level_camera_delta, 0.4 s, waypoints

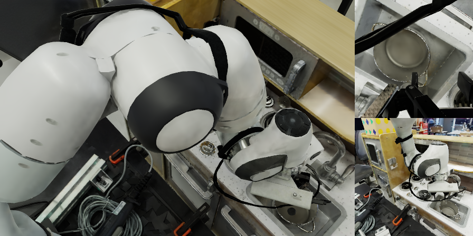R 276 920 371, 15 99 1, -94 14 32, 55. Camera 1084, 0 84 54, 100 0 0

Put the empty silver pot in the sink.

R476454491501499500513
